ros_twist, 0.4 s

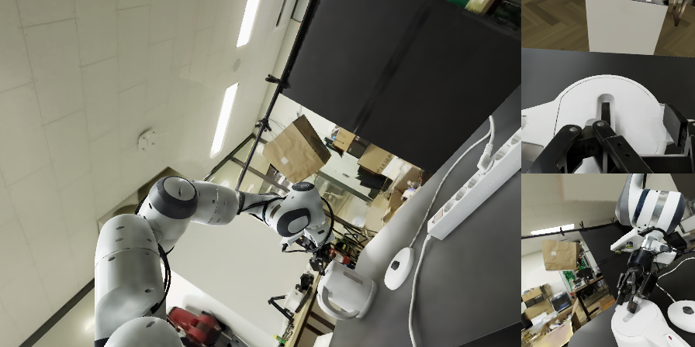R 624 387 173, -4 82 -58, 100 5 0, 55. Camera -61 -564 337, 69 71 17, 46 -24 -85

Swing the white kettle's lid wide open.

twist: {linear: {x: 0.000, y: 0.001, z: 0.000}, angular: {x: 0.01, y: -0.01, z: -0.01}}
gripper: {position: 0.016}
